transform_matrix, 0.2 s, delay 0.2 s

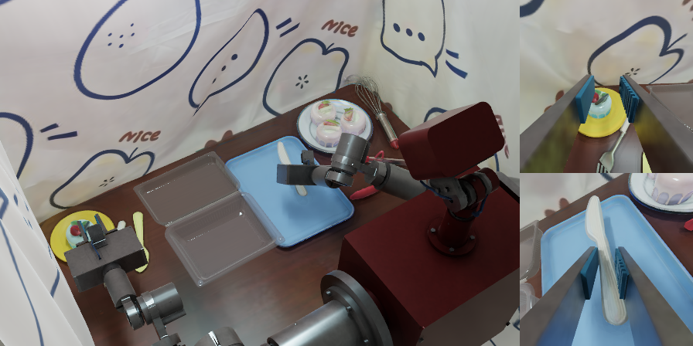R 507 -91 62, 68 -14 -72, -40 -90 -20, 19. L 574 401 131, 96 -7 -25, -7 -100 0, 30. Camera -305 516 1274, 54 -34 -77, -53 -85 0
right matrix: 0.617 -0.398 0.680 0.507 -0.422 -0.896 -0.141 -0.091 0.665 -0.200 -0.720 0.062; gripper: 0.019
left matrix: 0.253 -0.068 0.965 0.574 -0.022 -0.998 -0.065 0.401 0.967 -0.005 -0.254 0.131; gripper: 0.030

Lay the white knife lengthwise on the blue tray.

right matrix: 0.688 -0.310 0.656 0.514 -0.360 -0.931 -0.062 -0.095 0.630 -0.194 -0.752 0.037; gripper: 0.016
